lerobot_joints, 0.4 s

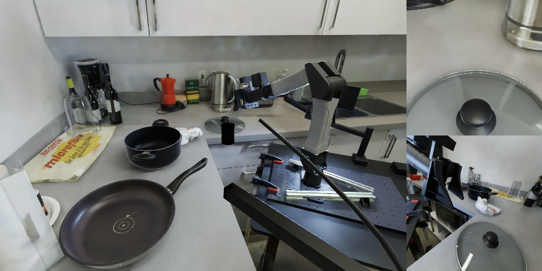R joints -41 92 62 5 -1 0, 360 -310 155, 69 -59 -42, -65 -76 0, 73. Camera 147 779 543, 33 -83 -45, -93 -36 0
{"j1.pos": -40.9, "j2.pos": 92.4, "j3.pos": 62.1, "j4.pos": 5.1, "j5.pos": -0.6, "j6.pos": 0.0, "grip.pos": 98}

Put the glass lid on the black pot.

{"j1.pos": -41.1, "j2.pos": 96.9, "j3.pos": 63.9, "j4.pos": 7.9, "j5.pos": -0.7, "j6.pos": -0.3, "grip.pos": 100}
